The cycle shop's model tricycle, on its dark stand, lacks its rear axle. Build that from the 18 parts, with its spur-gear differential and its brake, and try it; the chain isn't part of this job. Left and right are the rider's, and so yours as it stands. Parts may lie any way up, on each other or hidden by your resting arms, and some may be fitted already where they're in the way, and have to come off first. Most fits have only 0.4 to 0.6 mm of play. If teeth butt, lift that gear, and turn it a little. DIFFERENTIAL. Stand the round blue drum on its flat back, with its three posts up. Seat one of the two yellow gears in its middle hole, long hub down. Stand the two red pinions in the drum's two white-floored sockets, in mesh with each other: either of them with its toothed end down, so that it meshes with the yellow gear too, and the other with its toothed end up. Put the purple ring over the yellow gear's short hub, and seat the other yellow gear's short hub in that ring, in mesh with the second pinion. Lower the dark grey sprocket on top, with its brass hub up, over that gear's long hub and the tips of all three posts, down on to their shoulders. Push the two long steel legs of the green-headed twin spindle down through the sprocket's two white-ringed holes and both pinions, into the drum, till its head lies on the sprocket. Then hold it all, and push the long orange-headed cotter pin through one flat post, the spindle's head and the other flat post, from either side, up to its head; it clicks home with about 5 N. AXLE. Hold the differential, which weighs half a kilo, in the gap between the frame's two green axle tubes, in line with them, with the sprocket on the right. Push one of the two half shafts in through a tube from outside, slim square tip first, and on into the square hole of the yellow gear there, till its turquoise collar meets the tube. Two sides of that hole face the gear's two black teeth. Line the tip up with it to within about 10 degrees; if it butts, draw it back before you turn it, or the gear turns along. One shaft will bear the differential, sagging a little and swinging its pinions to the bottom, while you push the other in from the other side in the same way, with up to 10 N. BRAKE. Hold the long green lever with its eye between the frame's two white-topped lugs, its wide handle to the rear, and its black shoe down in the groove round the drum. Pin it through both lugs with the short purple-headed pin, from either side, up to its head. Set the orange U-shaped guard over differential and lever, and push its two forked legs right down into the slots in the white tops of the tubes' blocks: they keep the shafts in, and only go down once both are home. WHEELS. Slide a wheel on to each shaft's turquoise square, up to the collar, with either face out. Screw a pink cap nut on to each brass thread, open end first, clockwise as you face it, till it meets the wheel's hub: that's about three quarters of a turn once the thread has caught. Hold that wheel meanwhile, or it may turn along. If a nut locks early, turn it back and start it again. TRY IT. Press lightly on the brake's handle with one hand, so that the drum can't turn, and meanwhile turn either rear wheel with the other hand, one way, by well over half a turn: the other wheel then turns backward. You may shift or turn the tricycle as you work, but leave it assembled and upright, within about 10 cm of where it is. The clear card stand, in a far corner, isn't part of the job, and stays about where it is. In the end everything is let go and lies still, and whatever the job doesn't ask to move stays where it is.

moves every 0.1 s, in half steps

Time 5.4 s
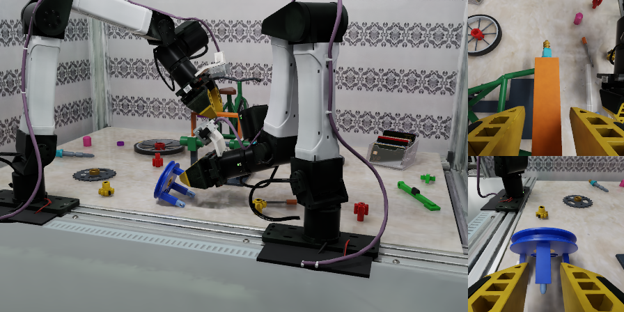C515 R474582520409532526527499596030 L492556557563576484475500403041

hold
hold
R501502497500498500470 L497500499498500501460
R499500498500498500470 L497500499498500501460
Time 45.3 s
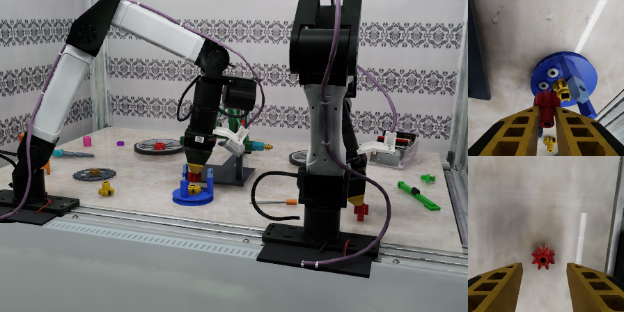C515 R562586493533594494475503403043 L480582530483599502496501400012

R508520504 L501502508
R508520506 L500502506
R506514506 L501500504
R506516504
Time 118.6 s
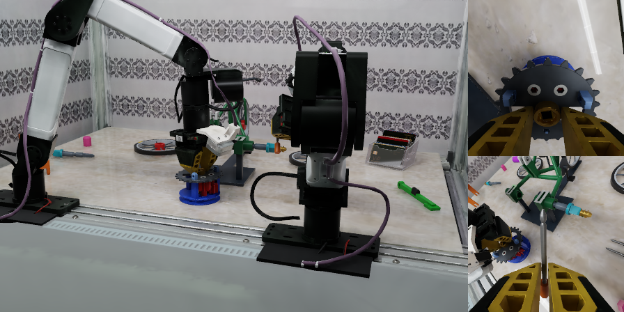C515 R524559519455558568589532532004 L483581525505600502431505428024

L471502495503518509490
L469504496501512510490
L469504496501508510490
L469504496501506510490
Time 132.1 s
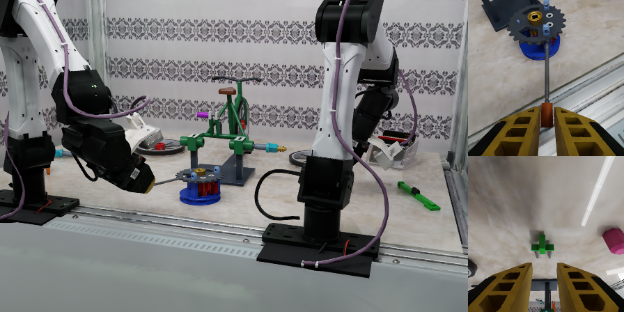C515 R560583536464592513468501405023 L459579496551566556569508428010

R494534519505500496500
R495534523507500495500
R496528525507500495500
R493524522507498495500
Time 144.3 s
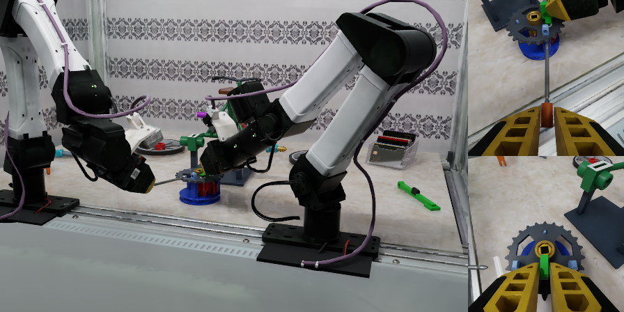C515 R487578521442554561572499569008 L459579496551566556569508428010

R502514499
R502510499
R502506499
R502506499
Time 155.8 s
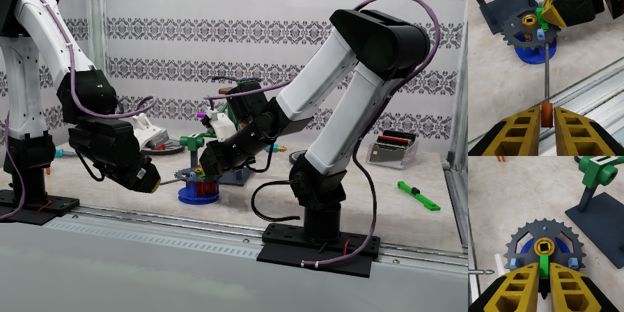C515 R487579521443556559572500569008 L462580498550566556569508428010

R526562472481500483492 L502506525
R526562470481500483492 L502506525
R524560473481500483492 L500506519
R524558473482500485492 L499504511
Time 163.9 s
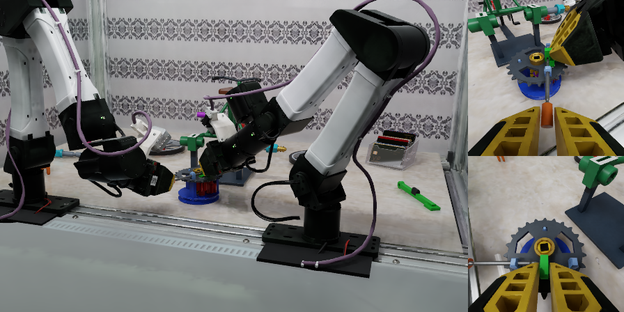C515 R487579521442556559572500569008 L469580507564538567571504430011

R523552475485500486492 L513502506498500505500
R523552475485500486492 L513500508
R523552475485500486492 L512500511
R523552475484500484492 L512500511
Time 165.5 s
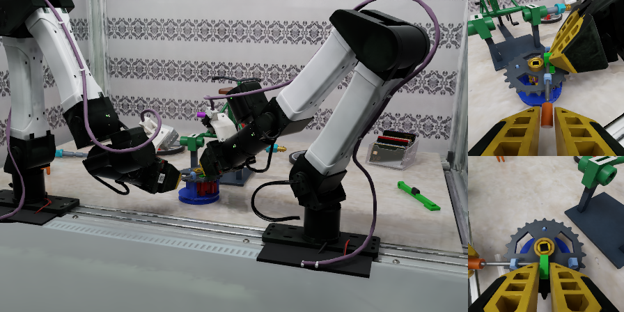C515 R487579522443556560572500569008 L472580510563540567571505430011

R522552473485498486492
R522552473485500486492
R522552473484500484492
R522552473484500484492
R522552473484500484492 L503502503501500497500
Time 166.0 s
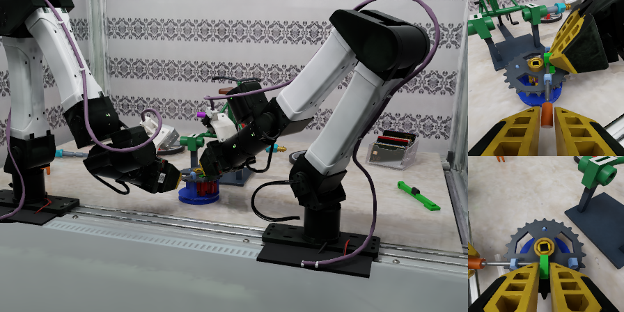C515 R487579522442556560572500569008 L472580510563540567571505430011

R522552473483500487492 L507502508505498496500
R522552473483500487492 L512500511506498494500
R522552473484498484492 L515500512510498492500
R522552473484500484492 L514500510510498492500
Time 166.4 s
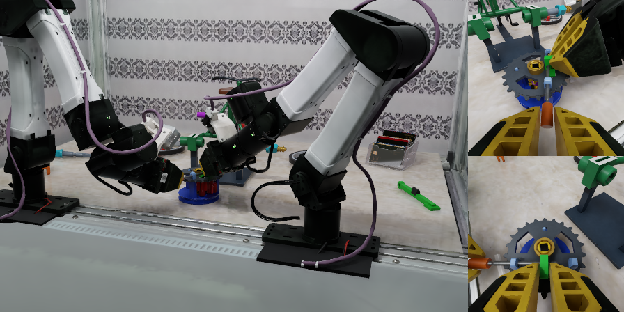C515 R487579522442556560572500569008 L473580511564538567571504430011

R522552473484500484492 L511500507511498494500
R522552473484500484492 L508498504509498497500
R522552473483500487492 L504498501508498497500
R522552473483500487492 L504498499508498497500
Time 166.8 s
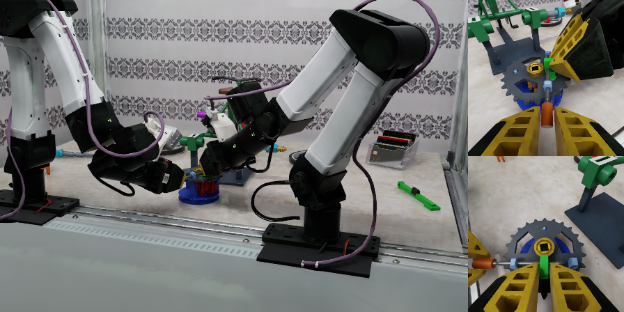C515 R487579522442556560572500569008 L474580512564537567571504430011

R522552473484500484492 L504498499507498495500
R522552473484500484492 L504498499507498495500
R522552473484500484492 L502498499506498498500
R522552473482498485492
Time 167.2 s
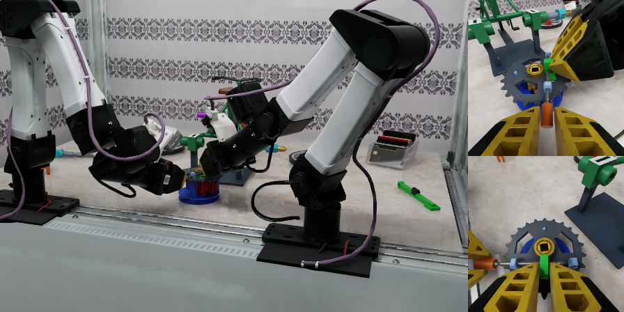C515 R487579522442556560572500569008 L474580512564535568571505430011

R522552473484500484492
R522552473485500486492
R522552473484500484492
R522552473482500485492
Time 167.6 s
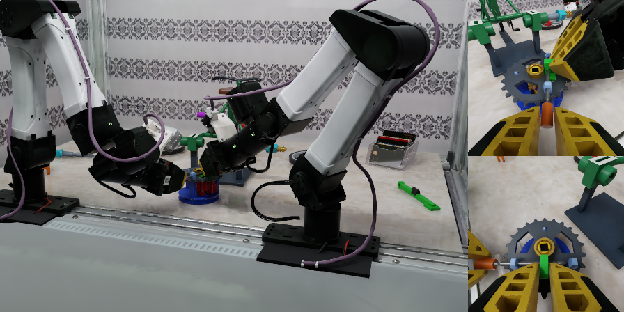C515 R487579522442556560572500569008 L474580512564535569572505430011

R521552474482500485492
R522552473484500484506 L503496503500500500506
R521552474485500486500 L506496506
R522552473484498484500 L509496507
R522552473484500484500 L511494509496498499500
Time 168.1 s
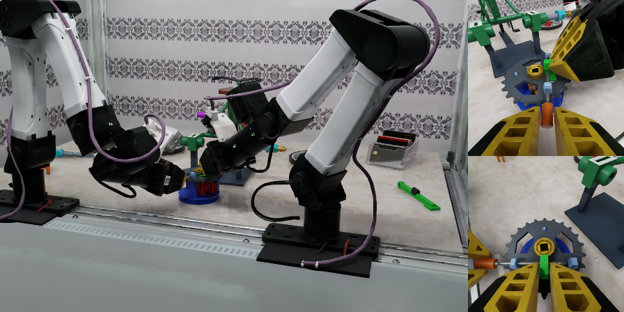C515 R487579522442556560572500569008 L475580513564534569571507430010

R522552473483500487500 L514496510
R522552473483500487500 L514496510494498500500
R520552472482498485500 L516494509494498500500
R522552471482498485500 L517494511493498498500
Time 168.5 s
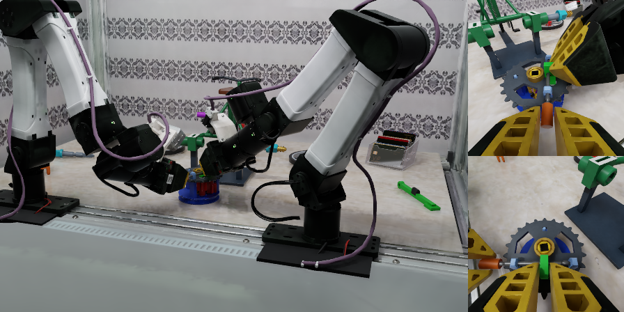C515 R487579522442556560572500569008 L476580514563535569572507431010

R519554468482496485500 L517492513495498498500
R517556464480496486500 L516490516496496495500
R517558462480494486500 L516488516495496493500
R517558462480494486500 L515488514495496493500
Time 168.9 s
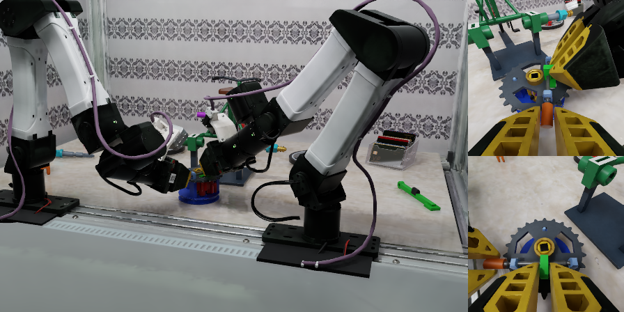C515 R487579522442556560572500569008 L477580514563536569572507431010

R517558462480494486500 L516488516495496493500
R517558462480494486500 L516488516495496493500
R517558462480494486500 L517488518495496491500
R517558462480494486500 L513490514495496491500
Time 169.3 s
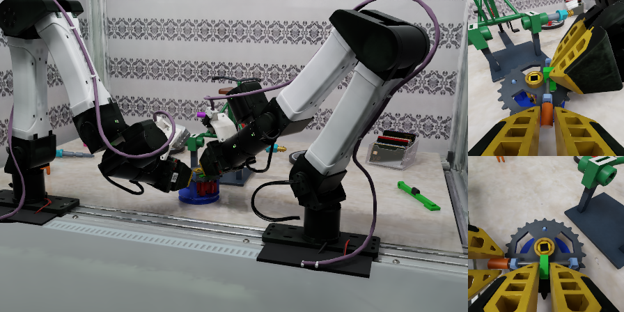C515 R487579522442556560572500569008 L478580515562536569572508431010

R517558462480494486500 L513490513495496491500
R517558462480494486500 L510490509495496491500
R517558462480494486500 L510490509495496491500
R517558462480494486500 L510490509495496491500
R517558462480494486500 L510488509495496491500
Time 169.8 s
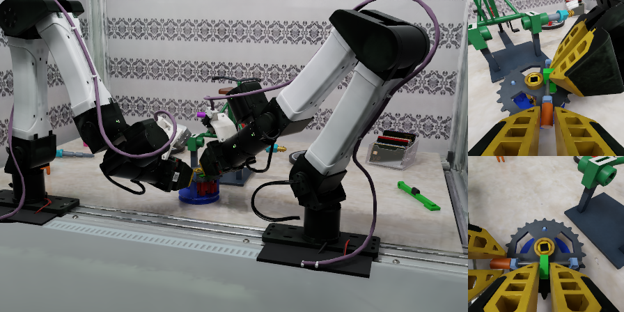C515 R487579522443556560572500569008 L478580516562537569572507431010

R517558462478494486500 L507490508497496492500
R516558461478494486500 L506490506497496492500
R515558459478494486500 L504490505498498494500
R515558459478492486500 L504490505498498494500
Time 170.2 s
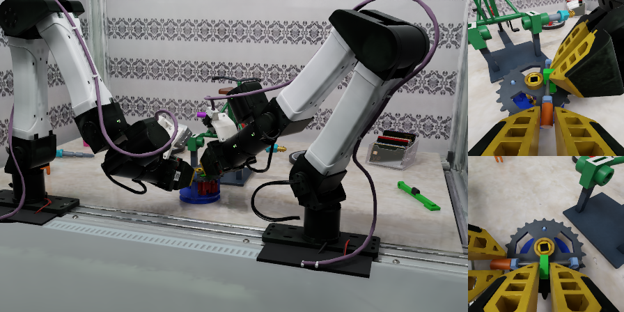C515 R487579522443556560573500569008 L478580516562537569573506431010

R516558461478494486500 L504490505498498494500
R515558459478494486500 L503490503498498494500
R515558459478492486500 L503490503500498494500
R515558459478492486500 L503490503500498494500
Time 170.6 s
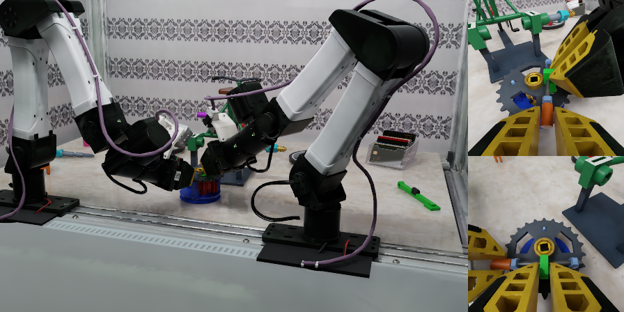C515 R487579522443556561573500568008 L479580516562537569573506431010

R508530480489496493490 L503494501499498496515
R500504500500500500492 L502498499499500498515
R499504498 L497504499501500502509
R499506496 L494512487498504505500
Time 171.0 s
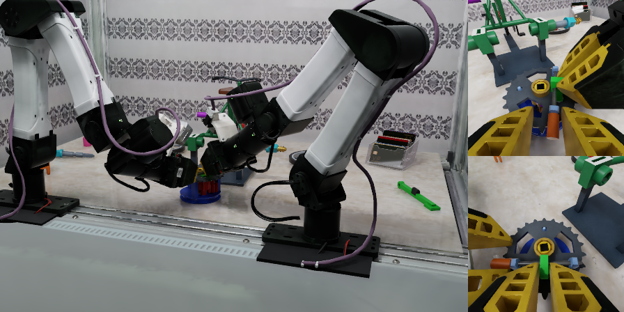C515 R487579522443556561573500568008 L479578519560534572575505434024

R501508496 L485508474496506508500
R499508496 L475504460497508510500
R501508496 L460502457495514517500
R500508494 L447500457493522523500
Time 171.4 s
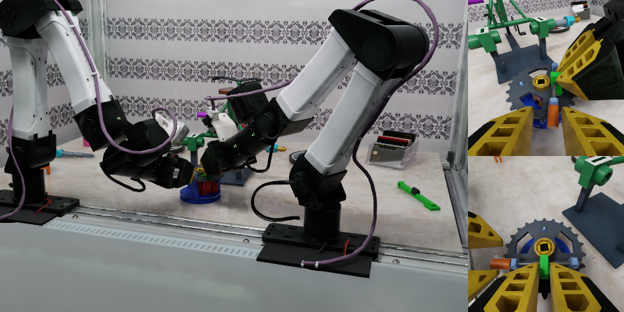C515 R487579522443556561573500568008 L476577517560535572575506434024

R500508494 L418506501488528534500
R500508494 L392522542485532548500
R500508494 L371544568485540560500
R500508494 L376552570482546565500
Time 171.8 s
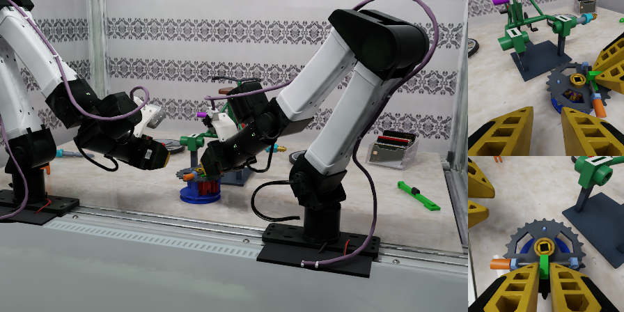C515 R487579522443556561573500568008 L461573528561544566571506430024

R500510494 L391550559481552562506
R500510494 L402550547480558560505
R500510494 L415554529484562556500
R500508494 L429558510483566555500
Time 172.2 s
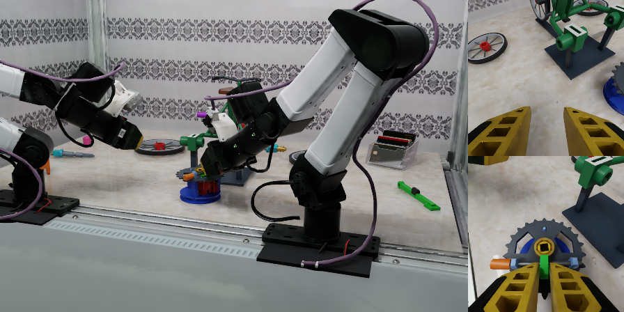C515 R487579522443556561573500568008 L443570548554555564570512430029

R500508494 L443562494480572553500
R500510494 L456548490477574544500
R500510494 L461526499476572534500
R500510494 L467508509475572526500
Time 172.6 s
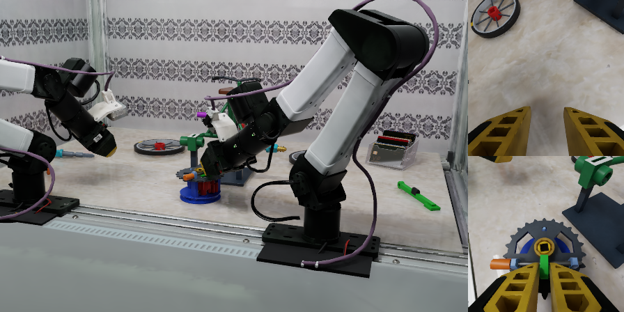C515 R487579522443556561573500568008 L425578559538575554561524424029

R500508494 L459502527472570522500
R500508494 L453498542470568519500
R500508494 L449490556471566514500
R500510494 L448486564472564512500
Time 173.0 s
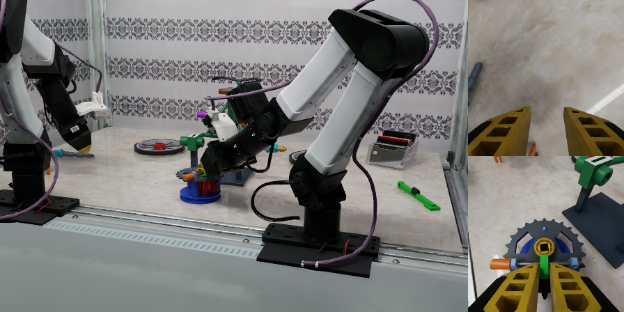C515 R487579522443556561573500568008 L407580573525591533546519413029

R500510494 L445486568472560512500
R500510494 L442486571472556512500
R500508494 L438492570469550515500
R500508494 L434496565466544518500
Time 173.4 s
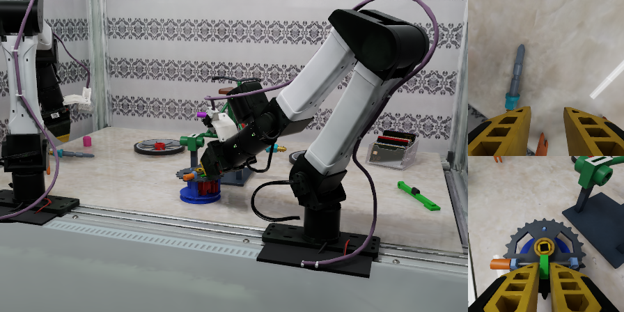C515 R487579522443556561573500568008 L390578594515597521527517405029

R500508494 L437498568468538517500
R500510494 L441500569469534515500
R500510494 L471522538470528506500
R500510494 L499544504472522497500
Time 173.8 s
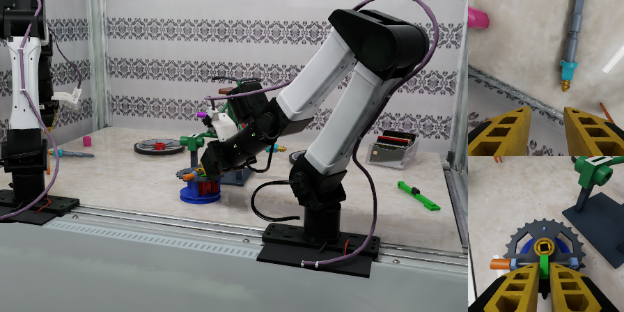C515 R487579522443556561573500568008 L374579611500599514514514402029

R500508494 L529542469473516488500
R500508494 L543526466477512483500
R500510494 L547510471483510481500
R500510494 L550508472483508481500
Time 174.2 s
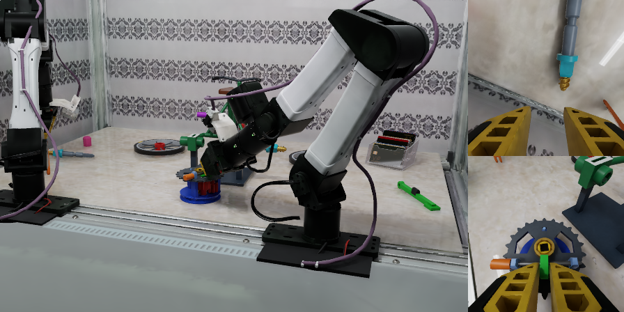C515 R487579522443556561573500568008 L372582611497599510511510401029

R500508494 L550508472484508478500
R500508494 L550508474484508478500
R500508494 L549508477486506479500
R500508494 L544506481489506481500
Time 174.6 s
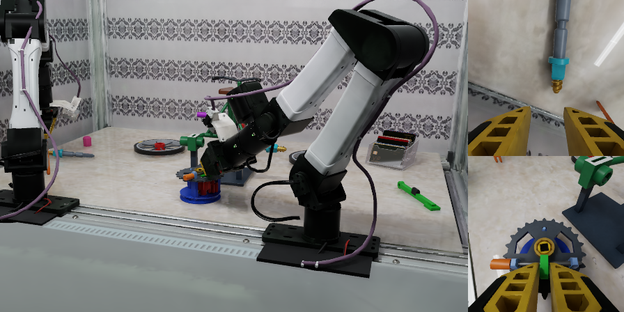C515 R487579522443556561573500568008 L373583609500600505510505401029

R500508494 L537502485492504484500
R500508494 L529500492495504487500
R501508496 L518500498499502492500
R501508496 L509500501
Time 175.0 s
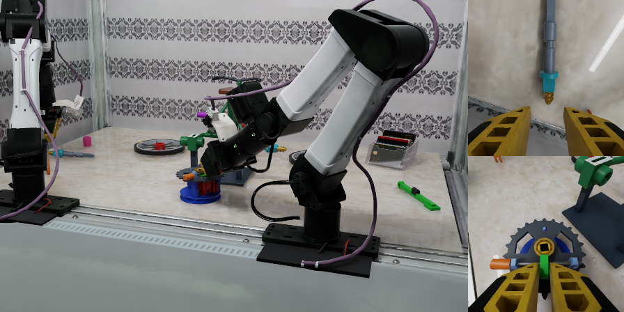C515 R487579522443556561573500568008 L377583607506600503509502400029

R501508496
R501508496
R501508496
R501508496
R501508496 L508510499
R501508496 L519520500501504502500
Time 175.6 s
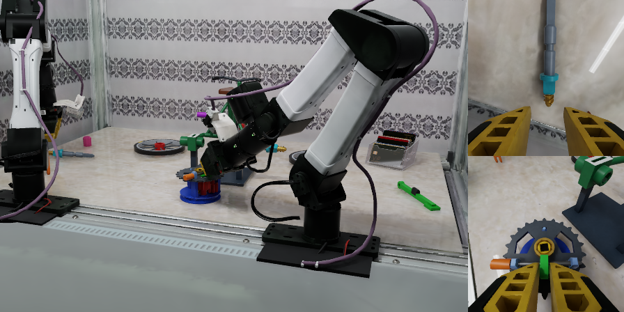C515 R487579522443556561573500568008 L378583607507600502508502400029

R501508496 L519526500
R501508496 L511528501
R501506496 L499528504
R501508496 L494530506505496502500
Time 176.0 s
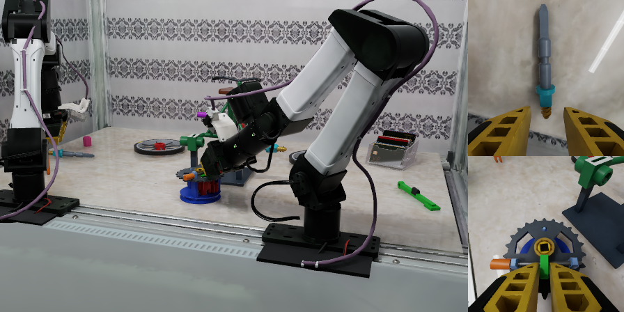C515 R487579522443556561573500568008 L381586606507600501505501400029

R501508496 L494532506505496502500
R501508496 L496534506
R501508496 L496532506
R501506496 L496532506
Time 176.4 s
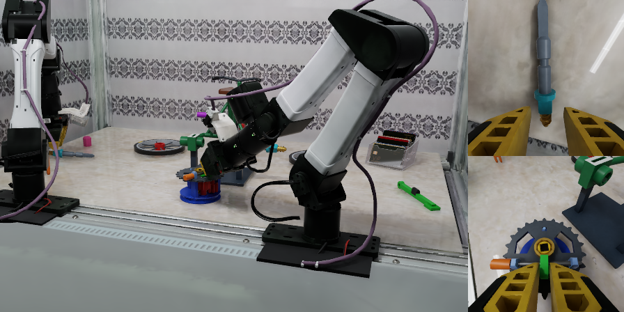C515 R487579522443556561573500568008 L381589606507600502505502400029

R501508496 L496526506
R501508496 L498528505
R501508496 L499528503501496502500
R501508496 L498526501
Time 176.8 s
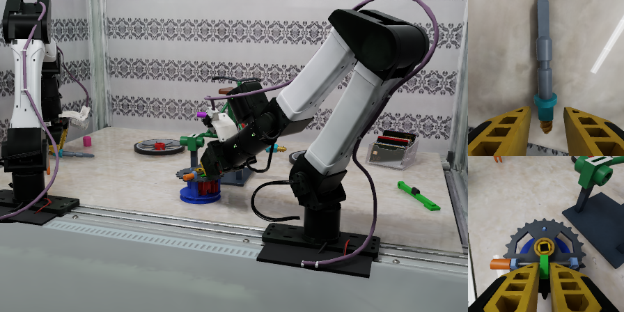C515 R487579522443556561573500568008 L381591607507600502505502400029

R501508496 L496522501
R501508496 L496516501
R501508496 L496514501
R501508496 L496514501
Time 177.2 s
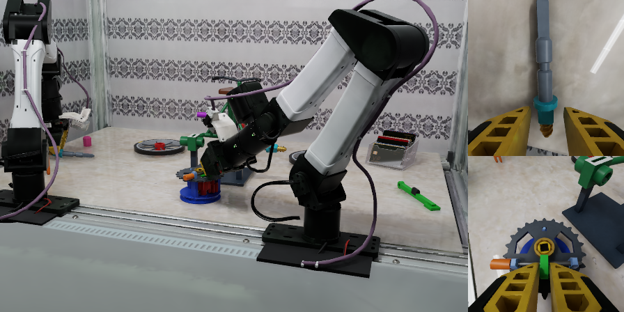C515 R487579522443556561573500568008 L381592607507600502505502400029

R501508496 L496514501
R501508496 L496512501
R501508496 L497508503
R501508496 L496504501
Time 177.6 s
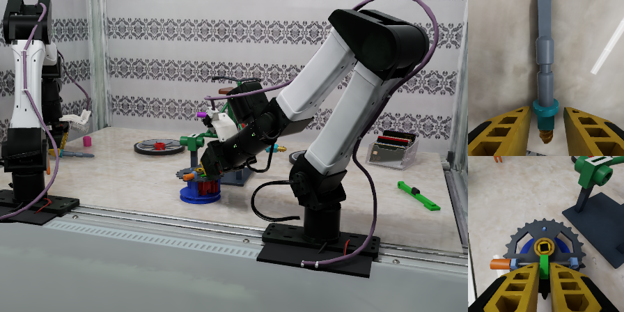C515 R487579522443556561573500568008 L381593607507600503506502400029

R501506496
R501508496
R501508496
R501508496
R501508496
R501508496
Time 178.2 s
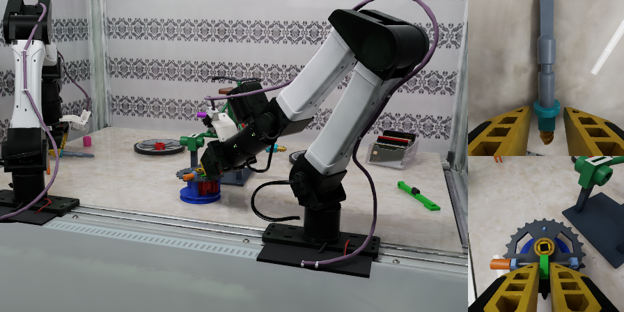C515 R487579522443556561573500568008 L381594607507600503507502400029

R501508496 L496498499500500500470
R501508496 L496498499500500500470
R501508496 L496498499500500500477
R501508496 L496498499500500500477
R501508496 L496498499500500500477
R501508496
R501508496
R501508496
R501508496
R501508496
R501508496 L500498500500500500514
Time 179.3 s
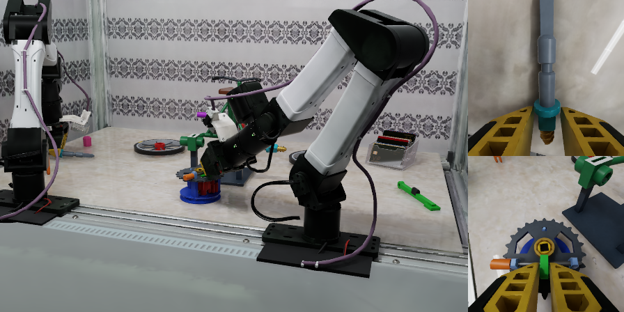C515 R487579522443556561573500568008 L381594607507600503507502400023

R501506496 L502498499500500500506
R501506496 L496498499500500500505
R501508496 L489496499
R501508496 L491496499
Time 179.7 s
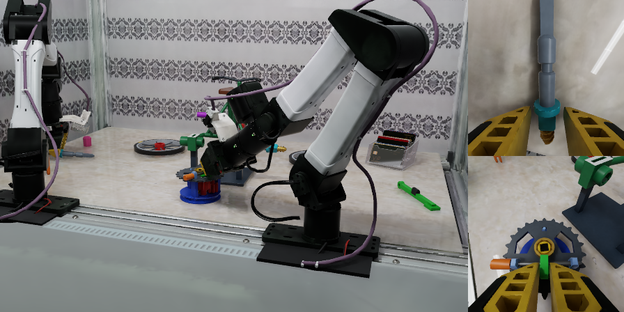C515 R487579522443556561573500568008 L381594607507600503507502400029

R501508496 L491496499
R501508496 L493496498
R501506496 L494496500
R501508496 L494496500500500500470
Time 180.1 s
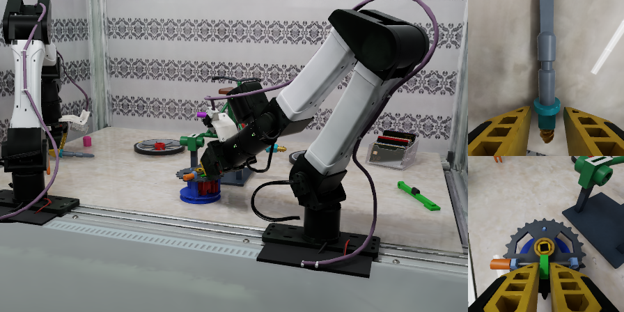C515 R487579522443556561573500568008 L380594607507600503507502400021

R501508496 L494496500500500500470
R501508496 L497496499500500500486
R501506496 L498498501500500500486
R501508496 L500498500500500500486
R501508496
R501506496
R501506496
R501508496
R501508496
R501508496
R501508496
R501508496
R501508496
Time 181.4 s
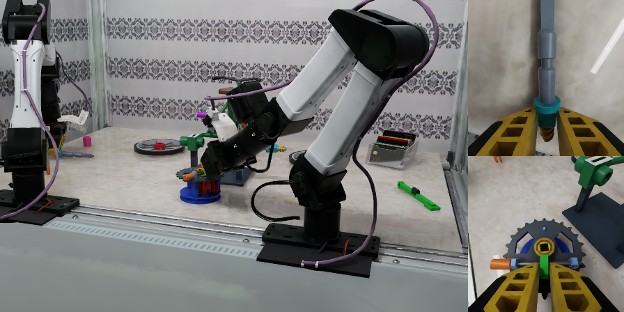C515 R487579522443556561573500568008 L380593606507600502507502400015

R501508496
R501508496
R501508496 L499478503
R501508496 L499456504
R501508496 L520446495507502502490
R501508496 L543448483511506502490
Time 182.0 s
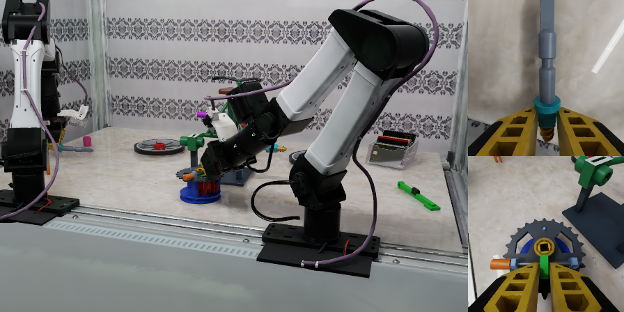C515 R487579522443556561573500568008 L380589608506600504507504400015

R501508496 L583452452518512504490
R501506496 L617456434523516505490
R501508496 L642462428530520500490
R501508496 L645464437537518498490
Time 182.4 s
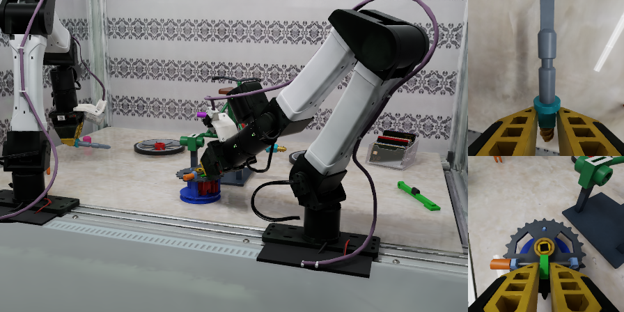C515 R487579522443556561573500568008 L398583594505599509493510401015

R501508496 L641466443542514492490
R501508496 L642468446542512487490
R501508496 L642468446540512482490
R501508496 L643468448539512478490
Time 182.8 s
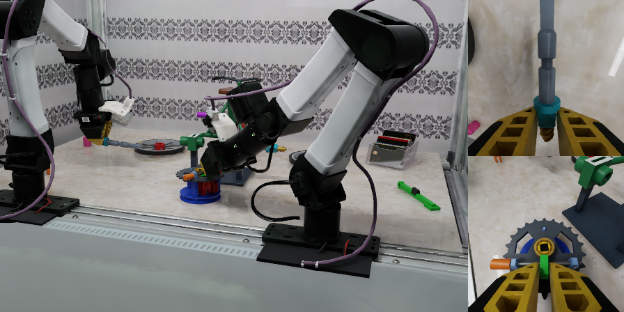C515 R487579522443556561573500568008 L420578580511597522479524405015

R501508496 L629470455534508476490
R501508496 L616474462529504475490
R501508496 L597480479522500478490
R500506494 L585486490519498481490
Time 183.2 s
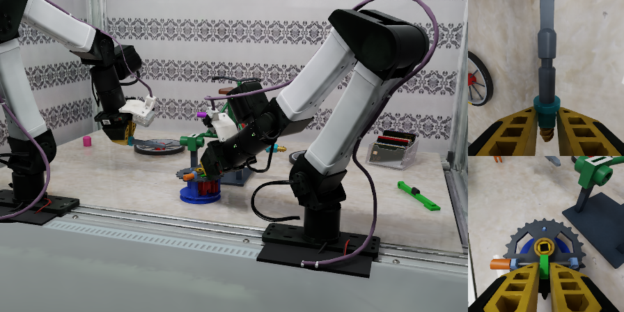C515 R487579522443556561573500568008 L437575570520594529471533410015

R501506496 L557488506516492484490
R501508496 L537490515514490487490
R501508496 L522492520513490487490
R501508496 L522492520513492487490
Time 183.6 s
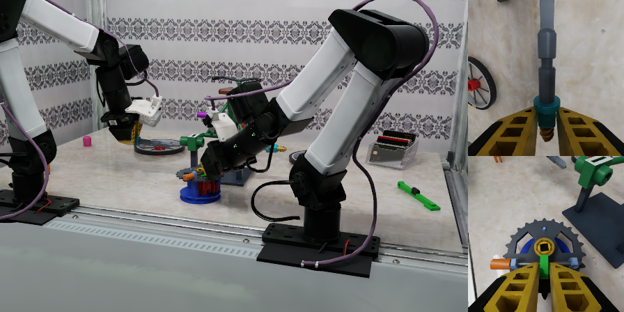C515 R487579522443556561573500568008 L440575569520593530473535410015

R501508496 L524492519511494488490
R501508496 L523492517511496488490
R501508496 L520494516511498490490
R501508496 L517496513509498490490
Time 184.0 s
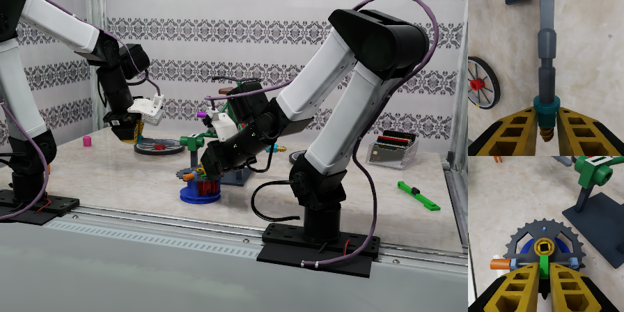C515 R487579522443556561573500568008 L442575570522592533475538411015

R501508496 L512496511506500494490
R501508496 L508492510504500494490
R501508496 L505492507
R501506496 L503496503
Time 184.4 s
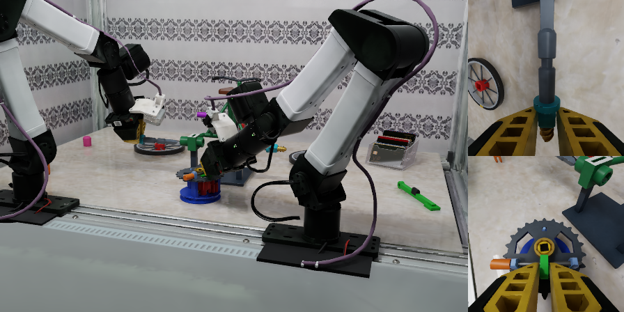C515 R487579522443556561573500568008 L443575571524590535477541412015

R501508496
R501508496
R501508496
R501508496
R501508496 L502498499501500497508
R501506496 L504498501502502493500
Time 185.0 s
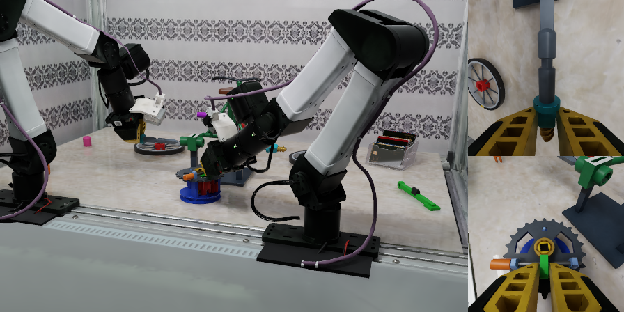C515 R487579522443556561573500568008 L443575572525590536477541412015

R501508496 L510498499502502493500
R501506496 L515500495
R501508496 L516500492
R501508496 L518502492
